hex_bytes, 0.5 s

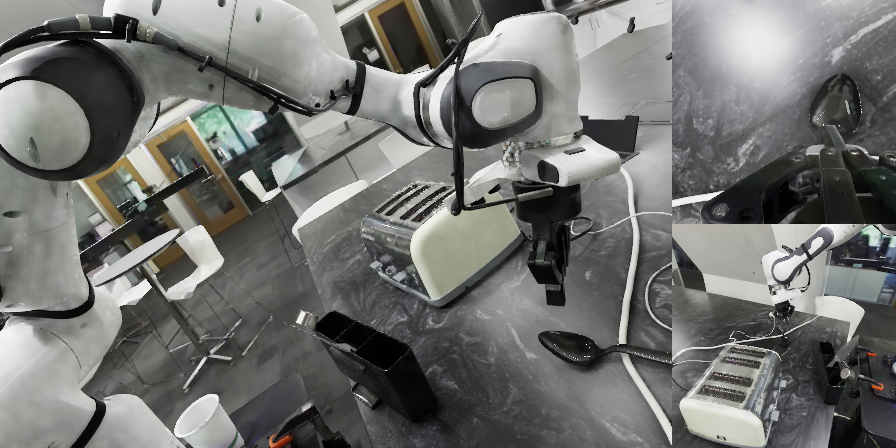R 118 387 495, -28 96 -6, 56 21 80, 0. Camera 505, -17 30 94, 87 49 0

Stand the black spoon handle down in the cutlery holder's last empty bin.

73482F87E7384CB89DCAE
